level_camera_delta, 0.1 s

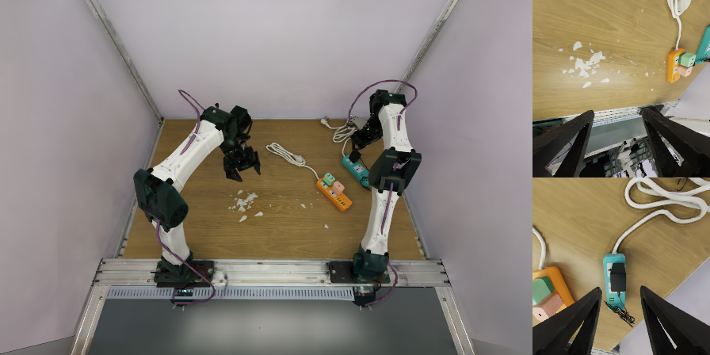R 390 728 589, -4 100 7, 86 -1 52, 48. L -60 646 394, 35 93 -16, 92 -31 23, 61. Camera 849, 0 86 51, 100 0 0

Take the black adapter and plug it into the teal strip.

R500506496498500500501 L500500500500500500501
